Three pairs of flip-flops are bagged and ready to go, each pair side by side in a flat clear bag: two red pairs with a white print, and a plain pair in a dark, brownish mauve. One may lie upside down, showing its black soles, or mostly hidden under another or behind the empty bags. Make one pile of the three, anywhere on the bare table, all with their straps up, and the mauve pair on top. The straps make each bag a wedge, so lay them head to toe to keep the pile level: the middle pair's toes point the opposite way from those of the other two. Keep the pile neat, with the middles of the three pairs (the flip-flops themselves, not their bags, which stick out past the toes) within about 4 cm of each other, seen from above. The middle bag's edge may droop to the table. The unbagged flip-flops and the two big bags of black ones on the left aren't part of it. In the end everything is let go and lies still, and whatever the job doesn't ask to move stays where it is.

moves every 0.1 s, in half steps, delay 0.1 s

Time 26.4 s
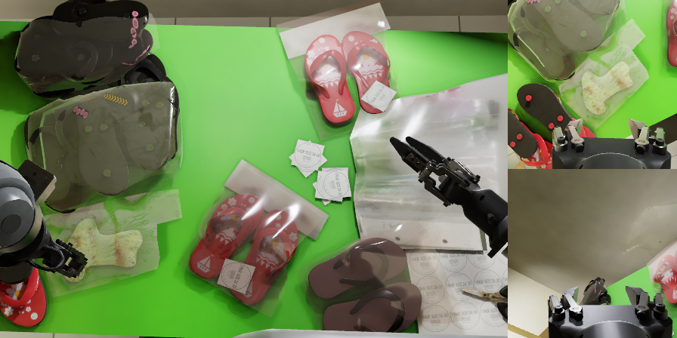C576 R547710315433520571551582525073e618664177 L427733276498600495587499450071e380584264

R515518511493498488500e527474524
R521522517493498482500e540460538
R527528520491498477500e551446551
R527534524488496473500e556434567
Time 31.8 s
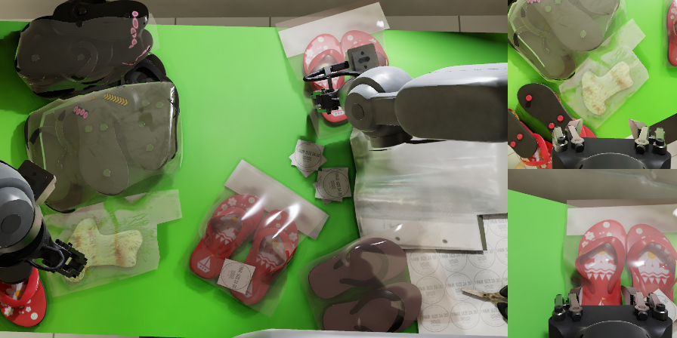C576 R533770355490591539596499528059e589627299 L427733276498600495587499450071e381584264

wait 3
R489494525
R479486549
R481464549502498502490
R486444533
R495434514502496502490
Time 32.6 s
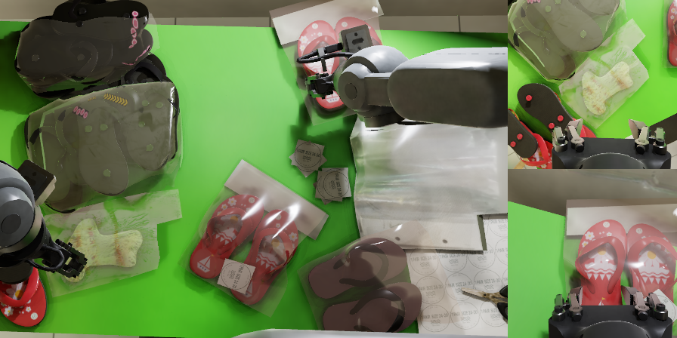C576 R530766361489592539596499529059e587625300 L427733276498600495587499450071e381584264

R498430502502492502490
R501438484500478502490
R502448472500466502490
R508456463502464500490
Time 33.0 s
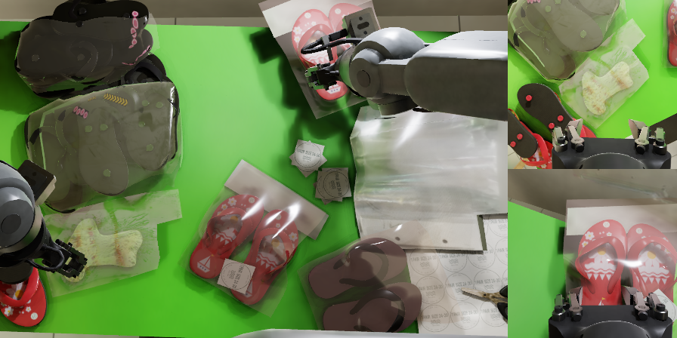C576 R528754359483591537591501541059e591616297 L427733276498600495587499450071e381584264

R506458460502464500490
R499458452502464500490
R499458450502464498490
R495466444500464498490
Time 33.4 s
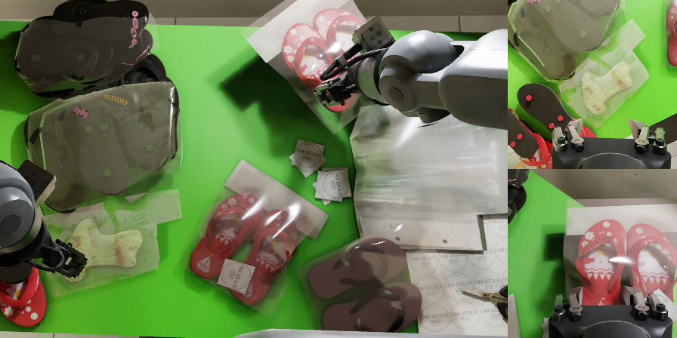C576 R528747349474591532576500565059e597607292 L427733276498600495587499450071e381584264

R493472446502464498490
R493480442502464498490
R488486439502464498490
R486490437502464498490
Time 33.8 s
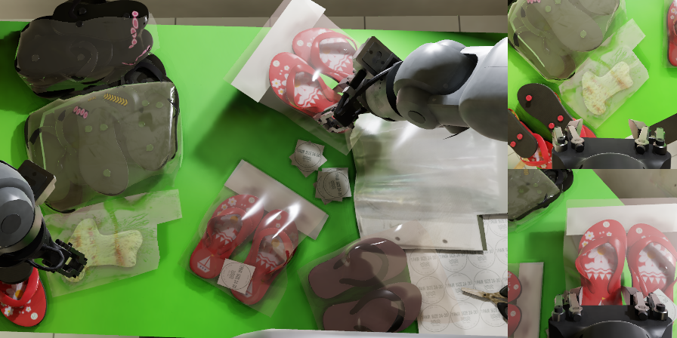C576 R526742337468591524556498583059e599600289 L427733276498600495587499450071e381584264

R484490435500462498490
R484490433500462496490
R482490435502462494490
R480492433502462496490
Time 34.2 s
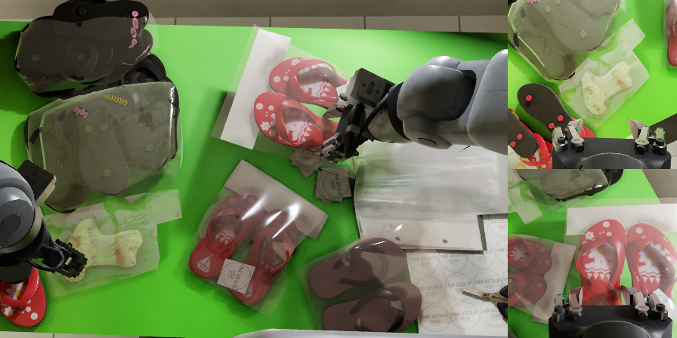C576 R523741324464592515531496595059e597596287 L427733276498600495587499450071e381584264

R480492433502462496490
R482494433502462494490
R478494435500462494490
R478494437500462494490
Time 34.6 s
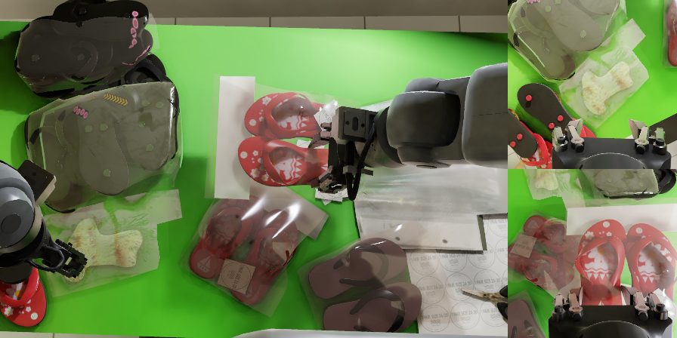C576 R519740311465593506503495600059e592591288 L427733276498600495587499450071e381584264

R478494441502462494490
R478494441502462492490
R479494443502460492490
R477496447502460494490
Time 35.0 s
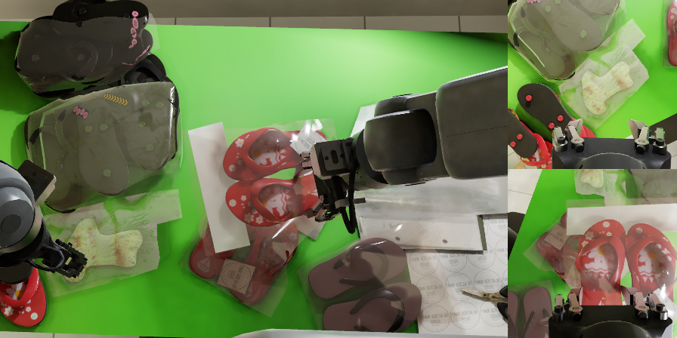C576 R515739299469595498476494597059e584587291 L427733276498600495587499450071e381584264

R479500451502462494490
R479512455502462492490
R479520457502460492490e463520524
R480530459502460492490e472538528
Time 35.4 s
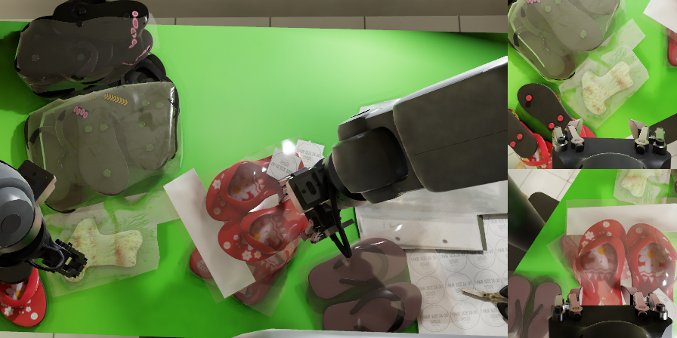C576 R511740290476597492449495586059e573586294 L427733276498600495587499450071e381584264

R478534465500464494490
R482540471500462494490
R485542477502462494490e464548528
R491526486502478496490e503546518
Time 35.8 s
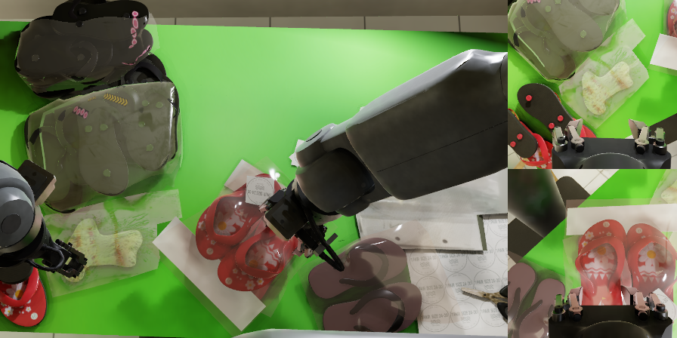C576 R508747284484598487427497569059e566592299 L427733276498600495587499450071e381584264

R487524489500486498490
R492528496500484498490
R494528494500482496490e503544514
R500516496500490498490e529544510
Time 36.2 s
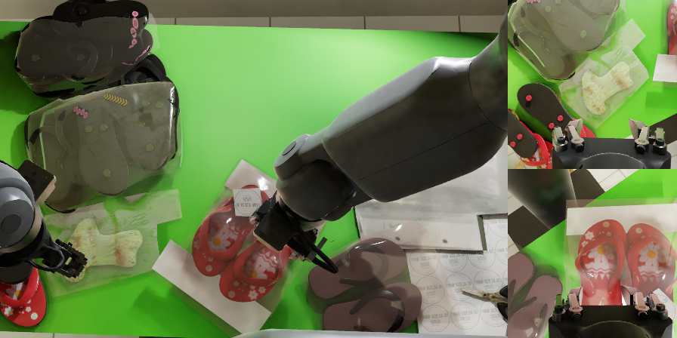C576 R507753283489598486418499558059e563599302 L427733276498600495587499450071e381584264

R492512494
R498514500
R500516502e526538504
R502514502e534542502
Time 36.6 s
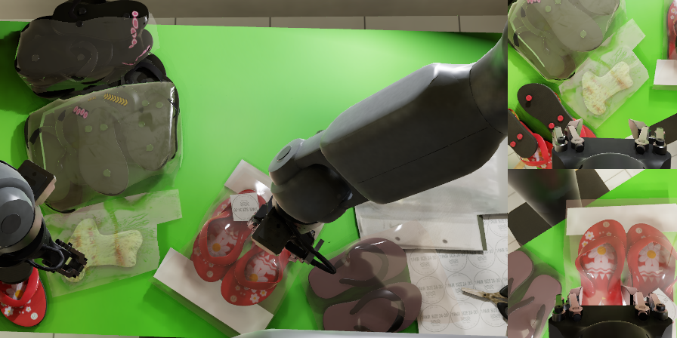C576 R506756282489598486417499555059e567606303 L427733276498600495587499450071e381584264

R496514498
R498514500
R500510502
R500504500e518522499
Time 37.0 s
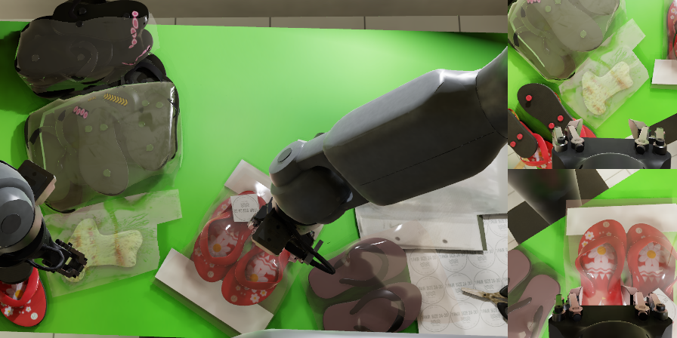C576 R506758282489598486417499556059e570611304 L427733276498600495587499450071e381584264

Re518518499
hold
hold
hold
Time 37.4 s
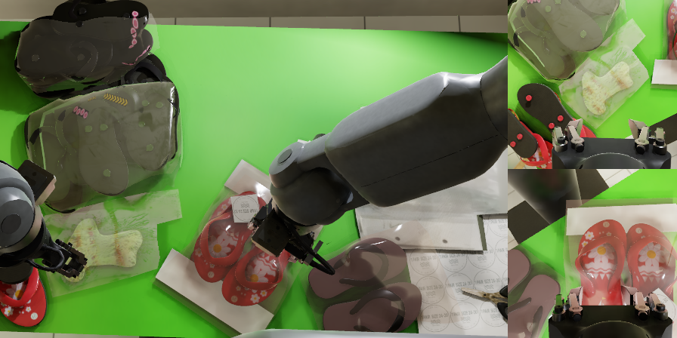C576 R506759282489598486417499556059e572613304 L427733276498600495587499450071e381584264

hold
R500500502500500500514
R500500502500500500514
R500500500500500500512
hold
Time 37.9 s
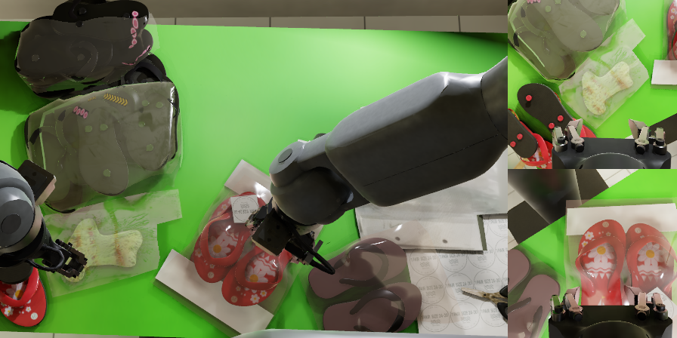C576 R506759282489598486417499556070e572613304 L427733276498600495587499450071e381584264

hold
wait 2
R500464498
R500430498500502498500
R522424505500510502500
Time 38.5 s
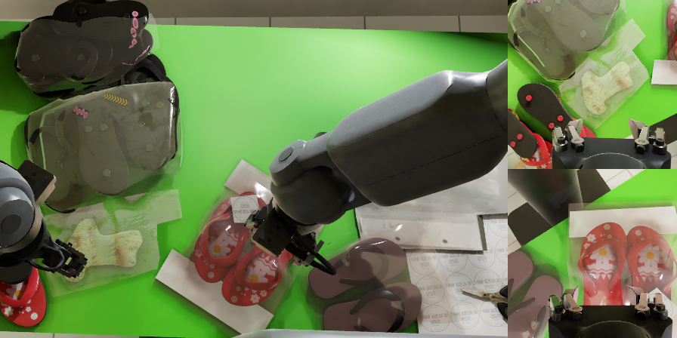C576 R506755281490598485417500556072e575611303 L427733276498600495587499450071e381584264

R547436507498516508500
R568458506497520510500
R575474508495522510500
R570484506494522508500
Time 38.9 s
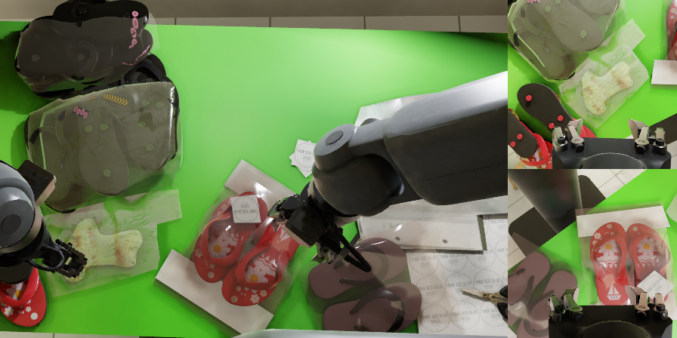C576 R515744282483597484423497564072e590602294 L427733276498600495587499450071e381584264

R571492508494524508500
R572496506493524510500
R572498506495524510500
R573500508494524508500
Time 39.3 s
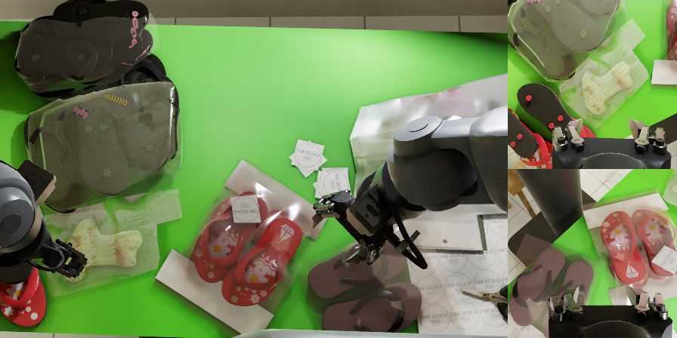C576 R529742282474595483434495575072e608600281 L427733276498600495587499450071e381584264

R575500508492524508500
R573500512492522508500
R573508512493522510500
R571514510492522508500
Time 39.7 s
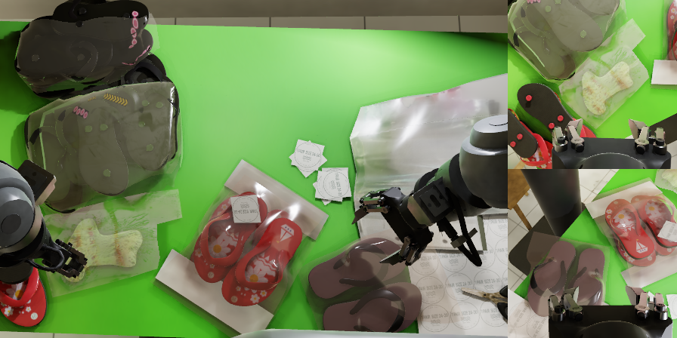C576 R543742283465592482445495583072e621602267 L427733276498600495587499450071e381584264

R567518508492520506500e527510456
R538510506496512504500e513502479
R532516506496510502500
R526518502496508504500
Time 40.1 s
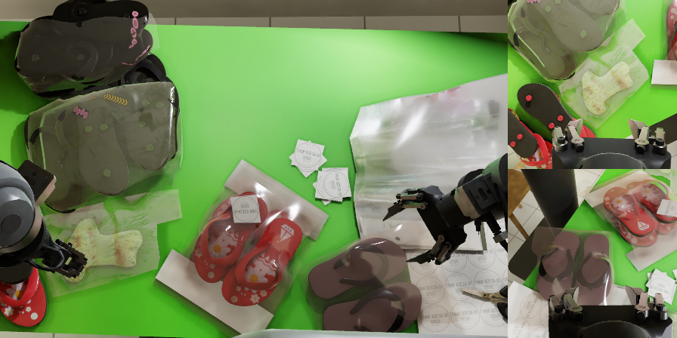C576 R553745284459589482454497589072e626604259 L427733276498600495587499450071e381584264

R530524500496508502500
R522520499496508502500
R518516501496506502500
R514512499
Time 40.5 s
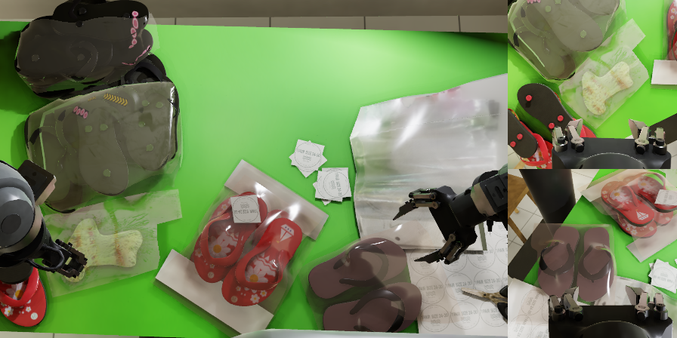C576 R558748284456588482459498591072e628607258 L427733276498600495587499450071e381584264

R514512499498504500500
R512510499
R512510499498504502500
R512510499
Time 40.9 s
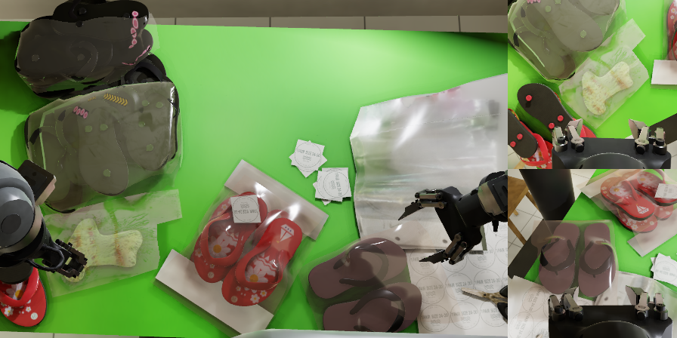C576 R560750284455587482460499592072e628608257 L427733276498600495587499450071e381584264

R510508497
R504504498
hold
hold
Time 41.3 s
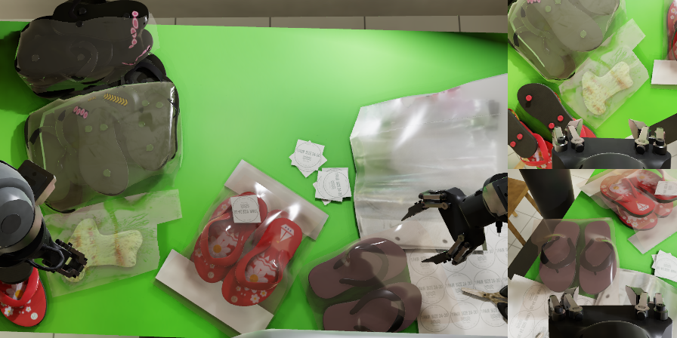C576 R561751284454587482461499592072e628609257 L427733276498600495587499450071e381584264

hold
R475510487
R449518477
R434520466496498502500
R434520466
R434522466
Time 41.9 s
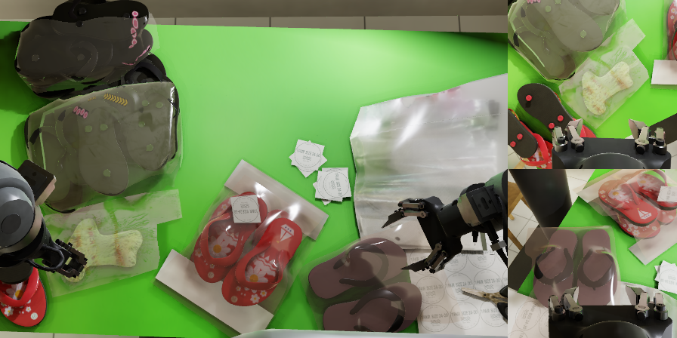C576 R552755281454587482463499593072e626611262 L427733276498600495587499450071e381584264

R434520464
R438524464498496500500
R446528469e465524554
R460522474496496502500e470520542
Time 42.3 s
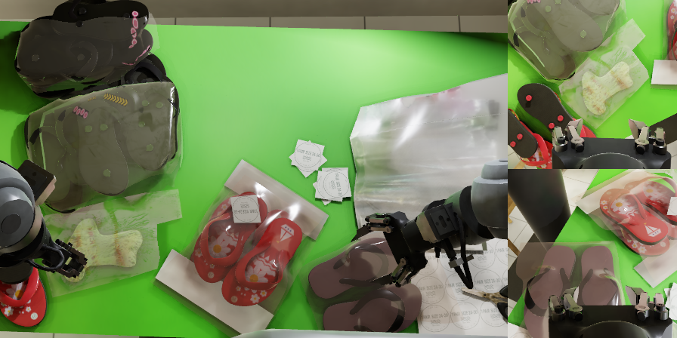C576 R541760276454587482462499593072e622615271 L427733276498600495587499450071e381584264

R477526481
R488530493
R492530494
R496518496
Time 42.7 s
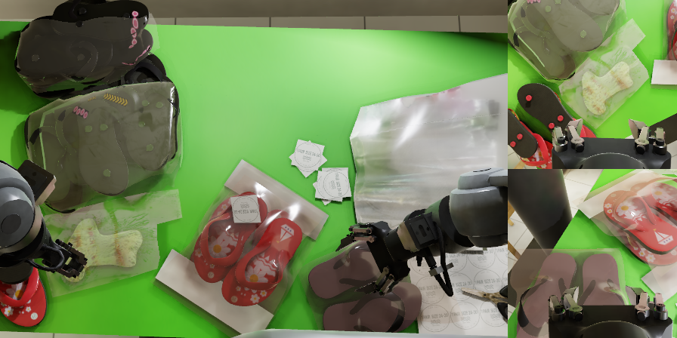C576 R536765273453586480461500592072e618620277 L427733276498600495587499450071e381584264

R496514496
R494514498
R494514498
R494514498
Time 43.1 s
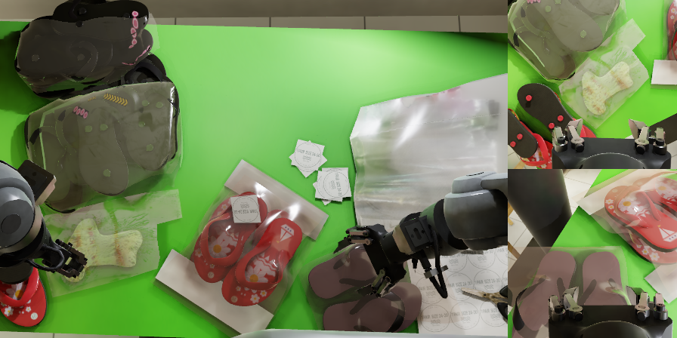C576 R535768272453586480461500592072e616622279 L427733276498600495587499450071e381584264

R494514498
R496512498
R496510498
R496506500500500500460
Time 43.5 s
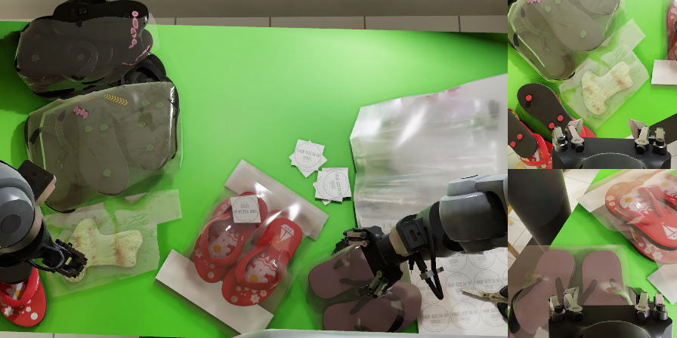C576 R535771272453586480461500592072e615624280 L427733276498600495587499450071e381584264

R496502500500498500460
R498500502500500500460
R498500502500500500460
R500500502502500500460
